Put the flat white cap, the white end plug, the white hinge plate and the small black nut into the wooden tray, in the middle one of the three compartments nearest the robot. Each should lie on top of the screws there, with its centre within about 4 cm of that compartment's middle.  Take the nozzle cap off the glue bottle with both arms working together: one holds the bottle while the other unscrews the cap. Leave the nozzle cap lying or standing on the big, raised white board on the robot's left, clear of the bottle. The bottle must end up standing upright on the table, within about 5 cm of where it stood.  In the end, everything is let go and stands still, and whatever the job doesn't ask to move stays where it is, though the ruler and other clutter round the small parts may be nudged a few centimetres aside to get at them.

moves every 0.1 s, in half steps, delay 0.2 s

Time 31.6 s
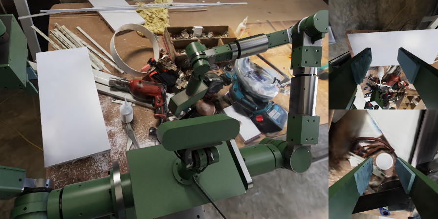C559 R544681356500600500580500561041e619584380 L426618333500600501471499596047e384563263 E500548

R500498500
R502496500
hold
R500498500
R500498502
R500500502500500500460
R500500500500500500460
R500500500500500500475
R500500500500500500475
R500500500500500500475
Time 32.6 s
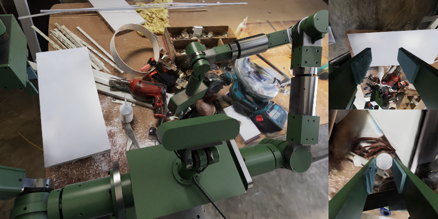C559 R544681356499600500580500561027e620584380 L426618333500600501471499596047e384563263 E500548

R500470500
R500440500
R498410501
R500394502
R498388500
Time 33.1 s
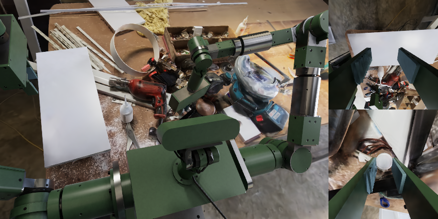C559 R544673356500600500580500561027e621581378 L426618333500600501471499596047e384563263 E500548

R498388500
R500436500
R500482500
hold
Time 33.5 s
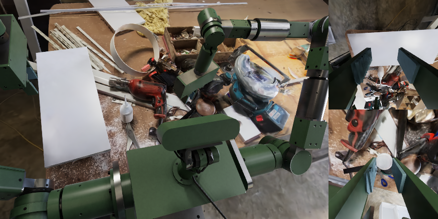C559 R544651356500600500580500560027e625575372 L426618333500600501471499596047e384563263 E500548

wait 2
R497498514501504502490e505504503
R490488555500512506490e513514514
R487480610502524509490e523528524
R499478661501538511490e531542534
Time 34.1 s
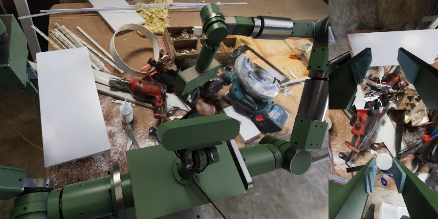C559 R543649358498600501581501559027e626575372 L426618334500600501471499596047e384563263 E500548

R524484695501546511490e539554541
R557498718500554506490e543562542
R594516719498558501490e544564538
R627534704495560497490e545564534
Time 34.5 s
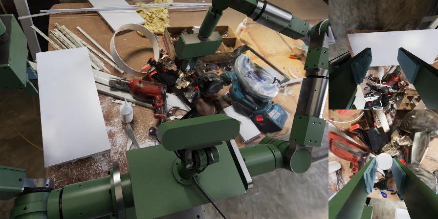C559 R546645394491600504594507533027e633583379 L426618334500600501471499596047e384563263 E500548

R644546674494558492490e542560529
R642550632492550492490e538552522
R620546590494536492490e530540514
R576530550495522495490e518524509
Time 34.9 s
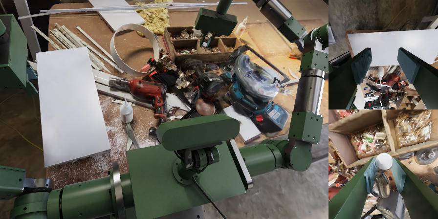C559 R572651434496600503600505491027e641596386 L426618333500600501471499596047e384563263 E500548

R529512517499508498490e505510503
R505502503
hold
hold
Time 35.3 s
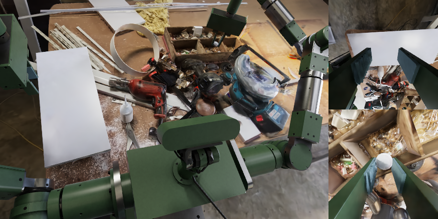C559 R587657444500600501597501477027e645601387 L426618334500600501471499596047e384563263 E500548

hold
R498512500
R496524499
R496528499
R500518502
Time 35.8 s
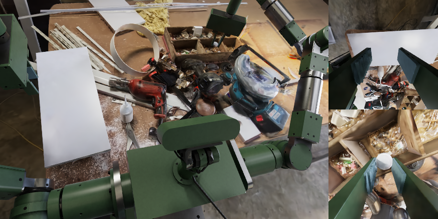C559 R586658443500600501598500478027e645601387 L426618334500600501471499596047e384563263 E500548

R500518500
R500524500
R500528500
R500530500
